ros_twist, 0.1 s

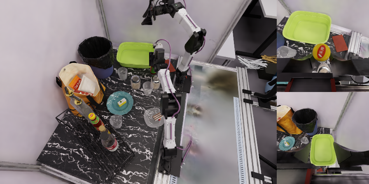R 378 -472 404, 95 18 -26, 18 -98 -1, 86. L 238 -299 199, 33 -83 -45, -93 -37 0, 49. Camera 142 451 972, 15 -49 -86, -96 -28 0

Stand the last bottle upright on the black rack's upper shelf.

right_twist: {linear: {x: 0.000, y: 0.000, z: 0.000}, angular: {x: 0.00, y: 0.00, z: 0.00}}
right_gripper: {position: 0.086}
left_twist: {linear: {x: -0.003, y: 0.020, z: -0.004}, angular: {x: 0.11, y: 0.04, z: 0.01}}
left_gripper: {position: 0.007}
